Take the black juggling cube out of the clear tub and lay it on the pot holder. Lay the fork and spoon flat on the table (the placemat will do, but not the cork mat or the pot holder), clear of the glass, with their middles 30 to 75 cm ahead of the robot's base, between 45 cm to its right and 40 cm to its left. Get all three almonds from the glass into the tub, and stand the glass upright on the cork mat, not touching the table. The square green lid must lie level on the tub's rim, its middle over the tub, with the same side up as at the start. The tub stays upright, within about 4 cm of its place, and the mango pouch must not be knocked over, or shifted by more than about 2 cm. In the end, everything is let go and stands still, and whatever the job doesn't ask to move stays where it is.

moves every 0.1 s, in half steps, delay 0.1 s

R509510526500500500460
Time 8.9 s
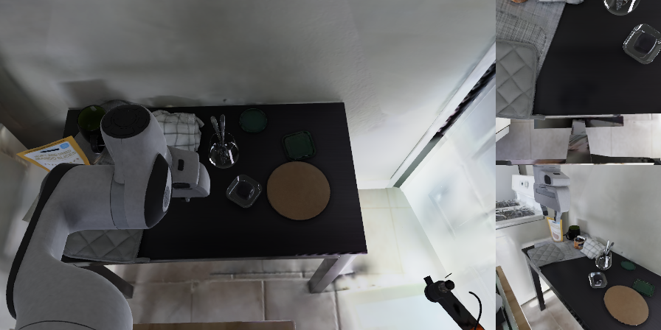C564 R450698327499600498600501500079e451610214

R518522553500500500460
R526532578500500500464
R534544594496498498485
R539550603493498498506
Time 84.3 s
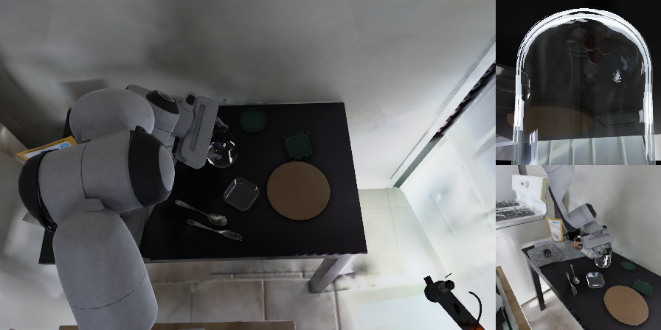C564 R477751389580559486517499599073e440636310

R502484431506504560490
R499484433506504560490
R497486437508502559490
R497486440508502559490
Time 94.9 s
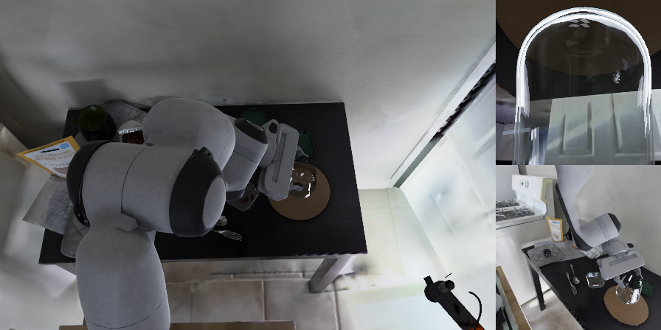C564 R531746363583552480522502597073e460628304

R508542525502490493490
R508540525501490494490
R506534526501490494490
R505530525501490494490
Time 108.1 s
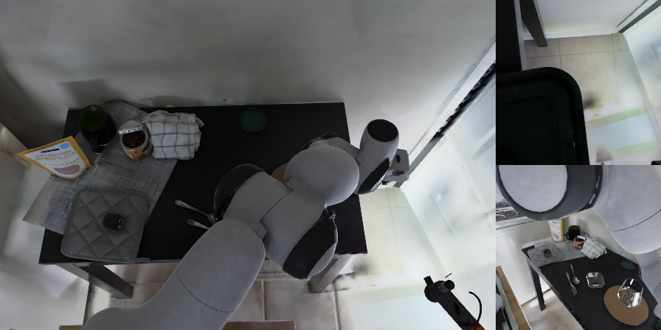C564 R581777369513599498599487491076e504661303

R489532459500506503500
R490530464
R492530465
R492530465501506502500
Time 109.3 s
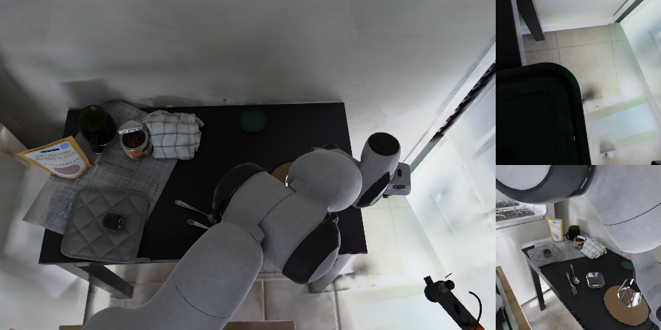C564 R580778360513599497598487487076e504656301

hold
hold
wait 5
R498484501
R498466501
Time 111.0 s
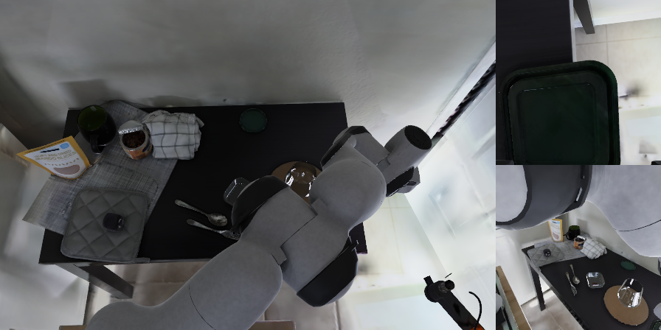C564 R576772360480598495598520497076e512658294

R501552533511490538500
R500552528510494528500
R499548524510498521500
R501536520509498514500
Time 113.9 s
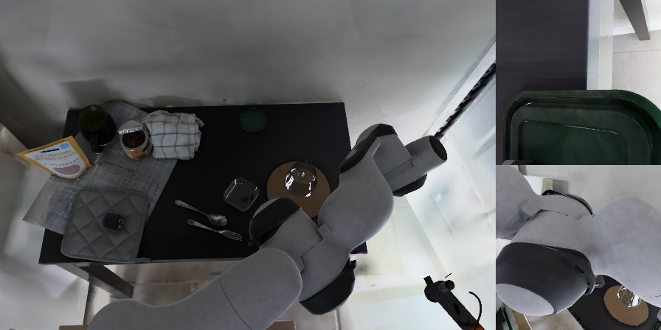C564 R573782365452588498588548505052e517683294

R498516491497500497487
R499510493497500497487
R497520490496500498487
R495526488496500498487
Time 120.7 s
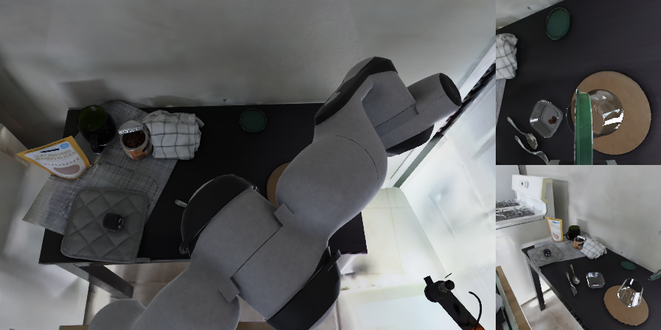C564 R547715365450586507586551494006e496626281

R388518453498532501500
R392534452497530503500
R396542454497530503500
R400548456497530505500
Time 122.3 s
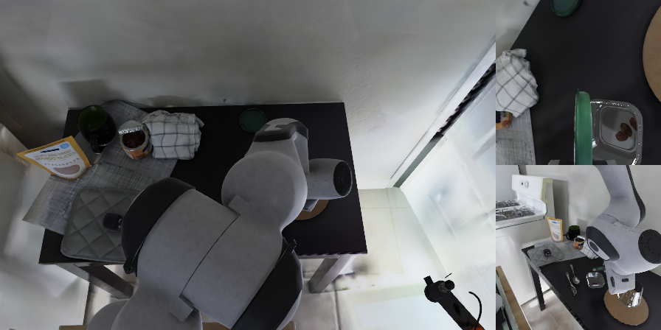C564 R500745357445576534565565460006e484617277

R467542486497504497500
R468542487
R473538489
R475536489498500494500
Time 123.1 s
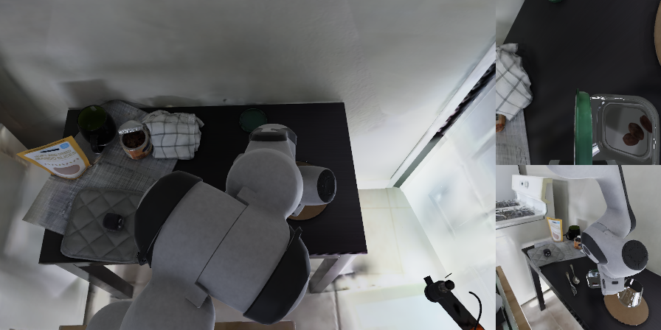C564 R494753359445576535563565458006e486620281

R484526493
R484526493
R486522493
R491518492
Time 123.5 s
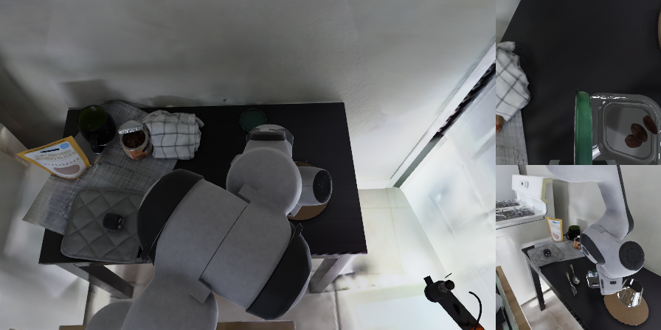C564 R493755359445576535563565458006e487621283

R495514491
R497510490
R497508490
R494506490
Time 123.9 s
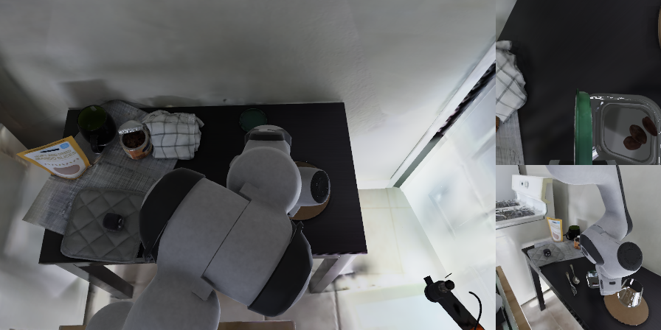C564 R493756359446577535564564458006e487622283

R494502490
R495500491
R498498494
R500496497
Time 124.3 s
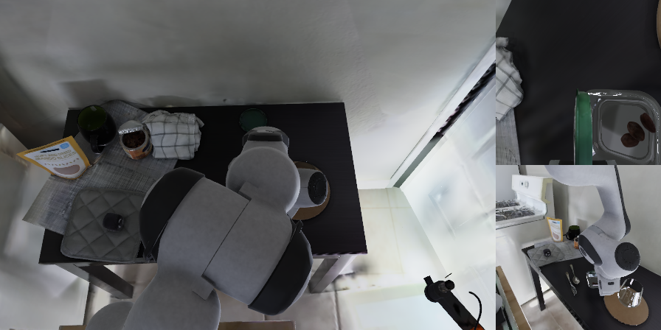C564 R492758358447577534565563458006e487622284

R502494499
R502494499
R502494499
R502494499
R502494499
R502496499
R500496497
hold
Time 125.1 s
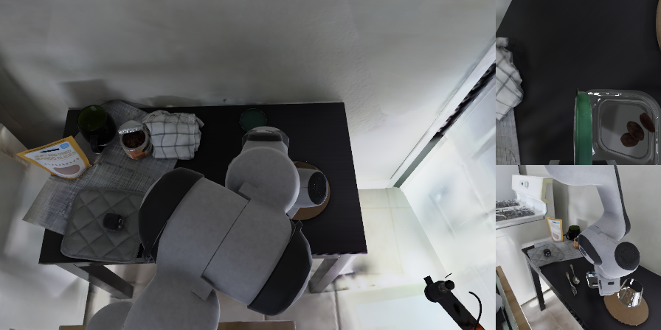C564 R492757358447578534565563458006e487622283

hold
hold
hold
hold
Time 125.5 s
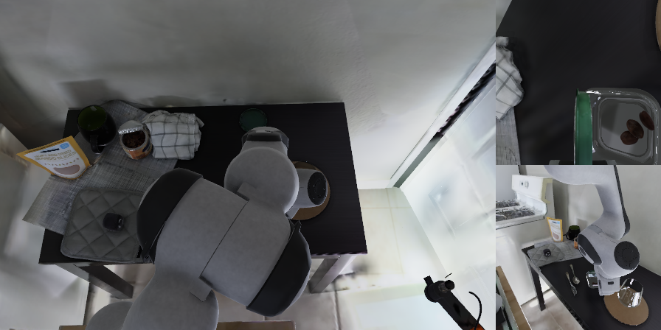C564 R492757358447578534565563458006e487621283

hold
R500500500500500500540
R500500500500500500540
R500500500500500500530
R500500500500500500508
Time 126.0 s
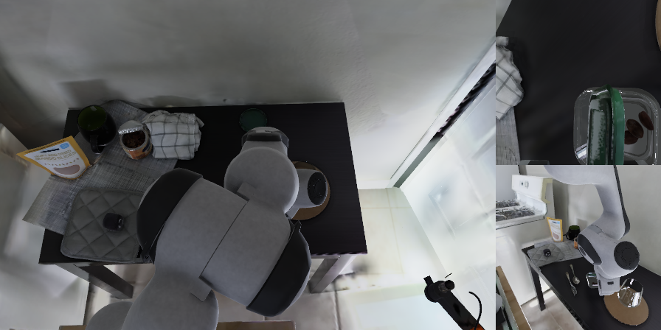C564 R492757358447578534565563458042e487621283

hold
hold
hold
hold
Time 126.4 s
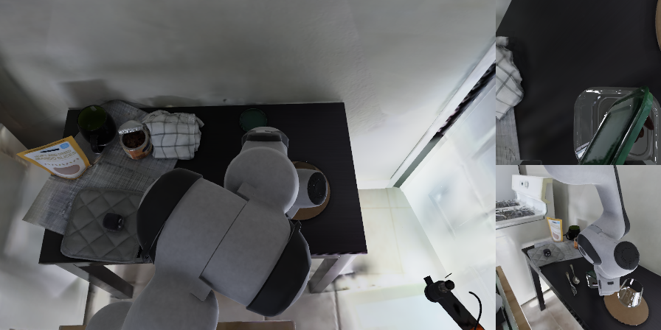C564 R492757358447578534565563458045e487621283

hold
R508502501
R516504500
R523514494
R531524490
R529536488
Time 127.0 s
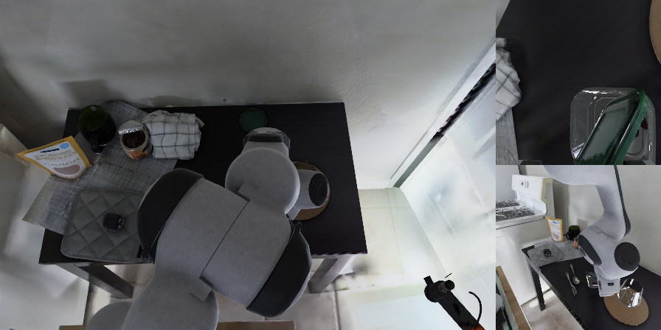C564 R493757357448578534565563457045e487621283

R526546491
R520554493
R519560497
R519560505
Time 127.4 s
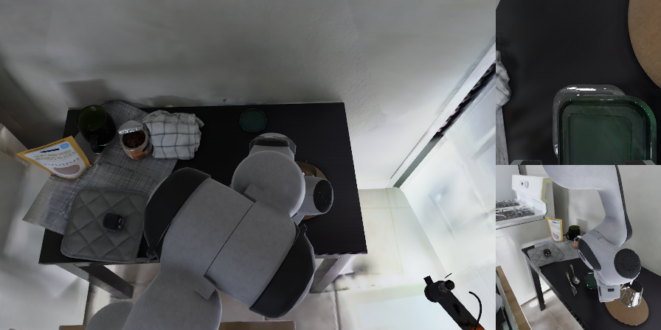C564 R496761354448578534565562457045e489623284

R520558509
R519552510
R517546511
R510536515
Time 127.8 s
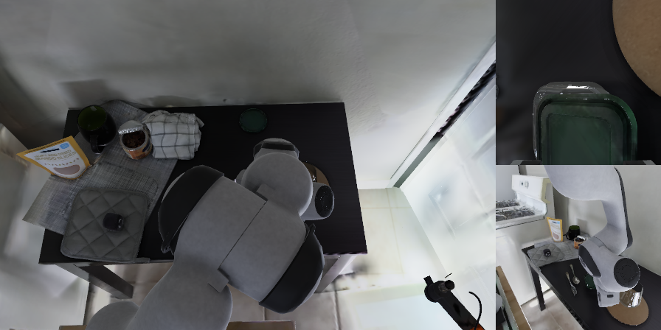C564 R497766353447578533565562457045e492626286

R503528519
R496522524
R491520526
R487518529
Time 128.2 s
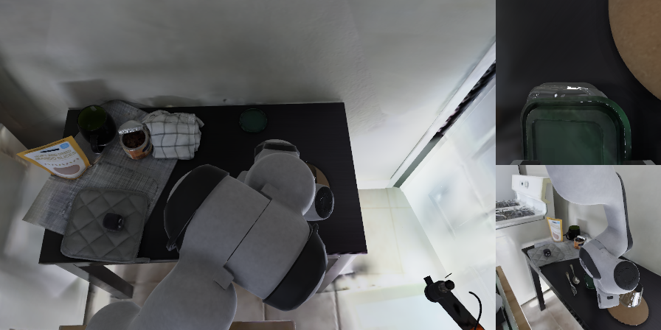C564 R496767353447578533565563457045e493627286

R485520528
R489520525
R492522522
R507522512
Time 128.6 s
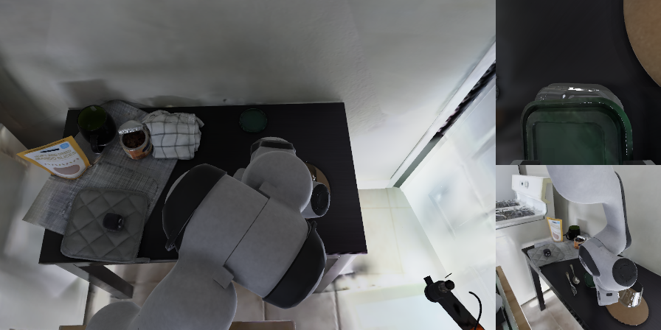C564 R494767355447578534565563457045e493627287

R519522505
R530516498
R538510492
R538474492
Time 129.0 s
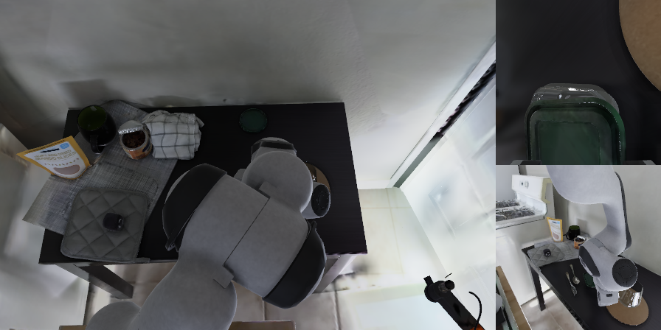C564 R496767354447578534565563457045e492627287

R533438493
R528394493
R525362489
R514388483
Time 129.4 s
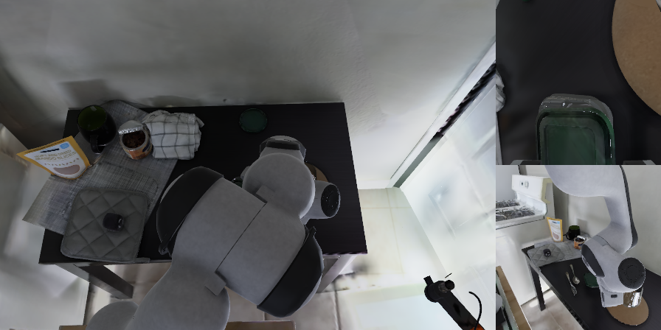C564 R500760355447577536564564458045e490624283

R506428479494496499500
R499472477493496501500
R498502478491494502500
R500516484493494504500
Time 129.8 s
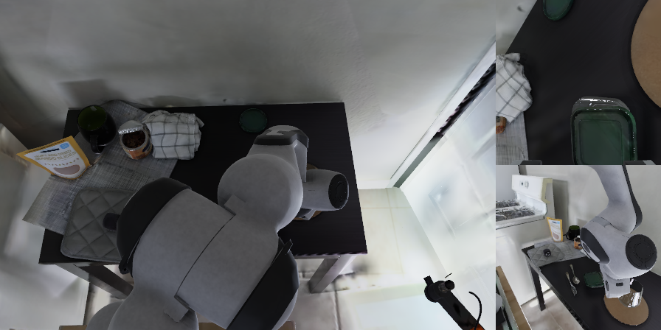C564 R501747354448577538565564459045e482616277

R503516487493496504500
R505512493494496502500
R504510499
R504506505
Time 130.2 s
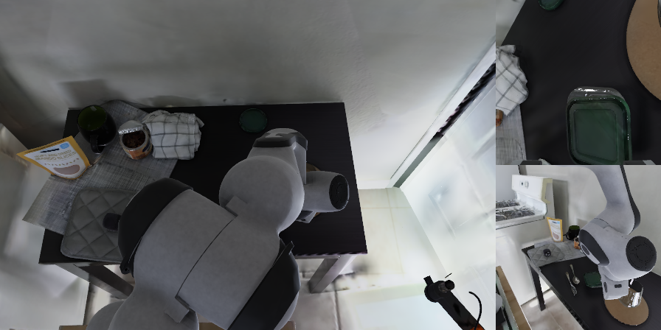C564 R501748352447578534565563458045e483616277

R504502507
R503500510
R502498509
R501498504
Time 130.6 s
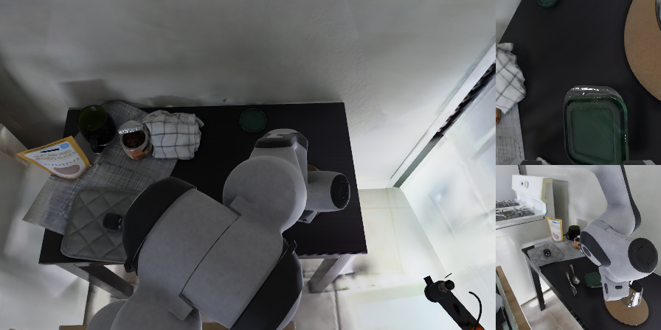C564 R501749352446578533565563458045e484617277

hold
hold
hold
R480512491491500486479
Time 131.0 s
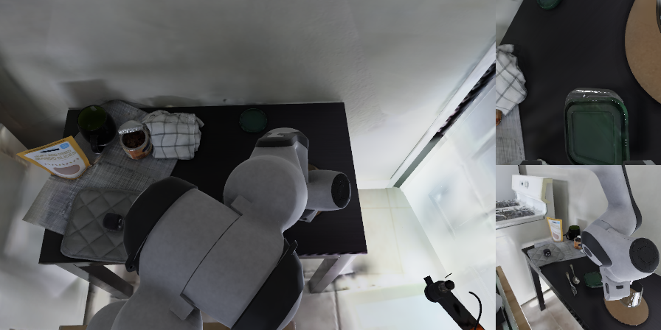C564 R502749353446577534565563458045e484617278

R461524481483500473479
R443536472477498460491
R429542465472498451510
R423538460470496449500
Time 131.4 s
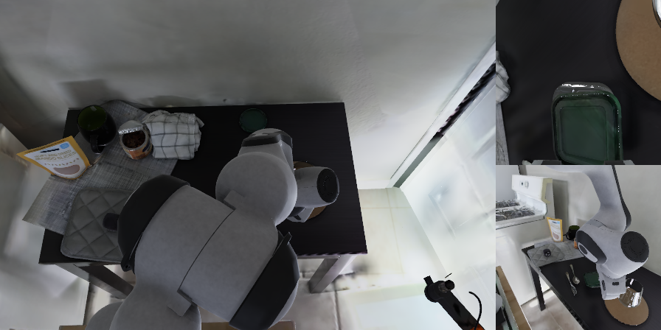C564 R498753351455585527571553454024e482617279

R427530457472498448500
R433526454472498448500
R441524451474498447500
R450524453476498450500
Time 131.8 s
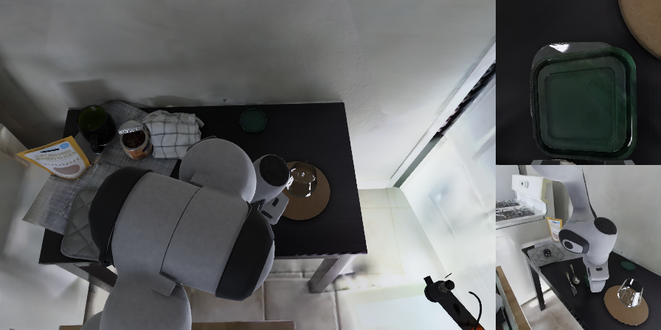C564 R487761348476596511582526449024e473617285

R458522459481498456500
R471514472489500468500
R486516483496500480500
R499522490501500489500
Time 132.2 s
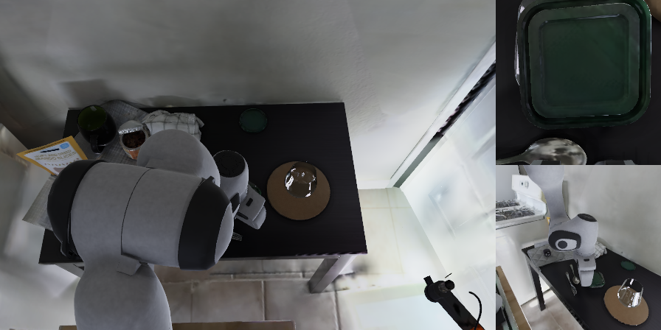C564 R479765343495600499585503448024e462617291

R508526494502500493500
R512522493503500495500
R510520497503500495500
R510518502505500496500
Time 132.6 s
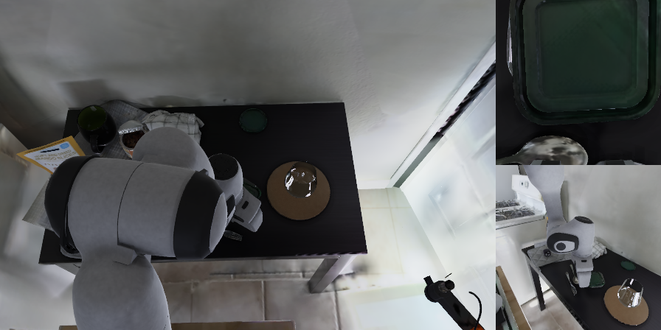C564 R479768341498600498586501448024e460619294

R509518505
R508518506
R506520508
R506516508
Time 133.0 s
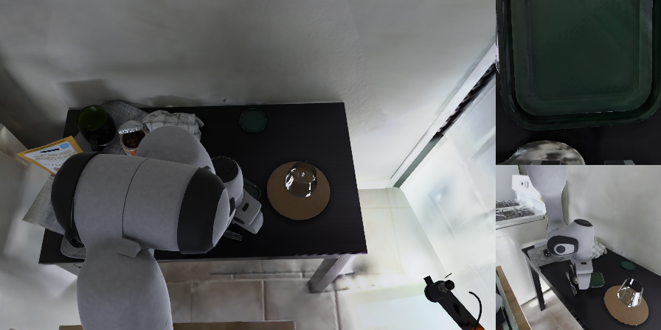C564 R479771341498600498585500448024e461621296

R506510508
R507504505
R507500505
R507498505
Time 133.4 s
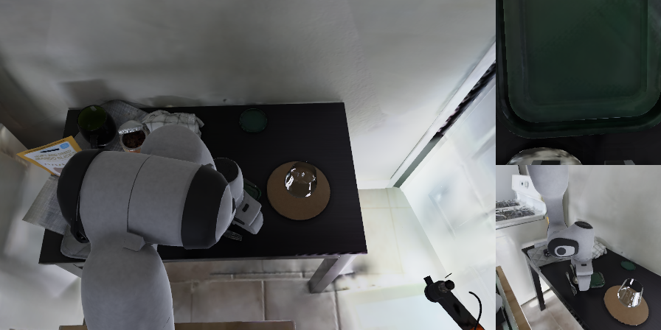C564 R479772342498600498585500448024e462622298

R505498503
hold
hold
hold
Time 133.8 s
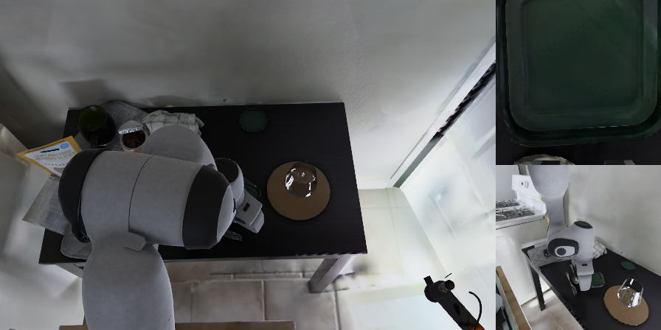C564 R480772343499600500586500448024e462623298

R499500496
R497500497
hold
hold
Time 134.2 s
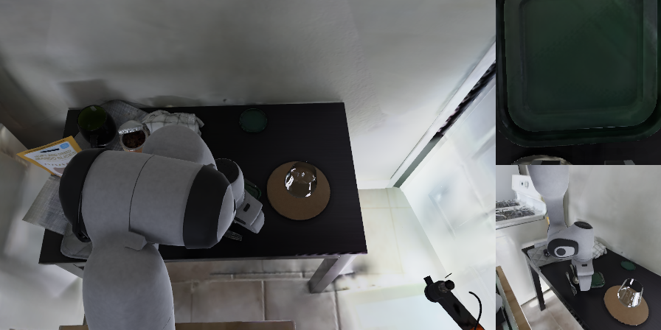C564 R480772342499600500586501448024e462623298

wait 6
R504498507
R508498516
R509498524
R509498529
